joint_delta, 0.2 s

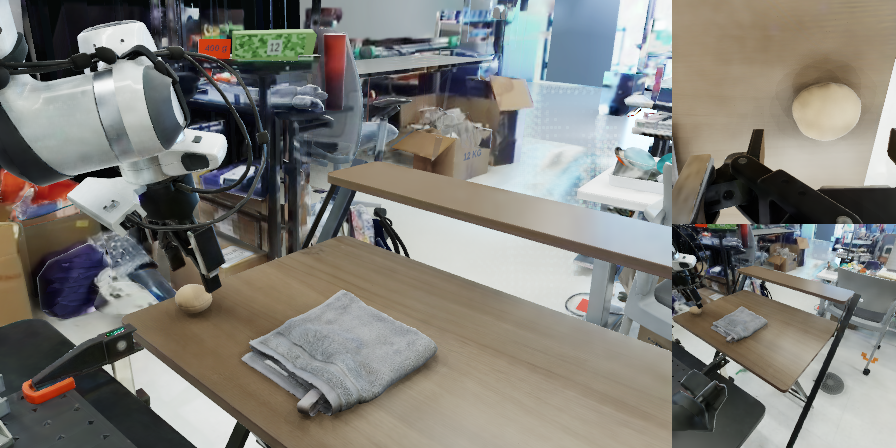R joints 34 43 -5 -118 -28 172 58, 523 310 47, 22 1 -97, 1 100 1, 89. Camera 149 -350 400, 66 67 -35, 71 -70 0

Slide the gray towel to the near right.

R428430524432498492437499
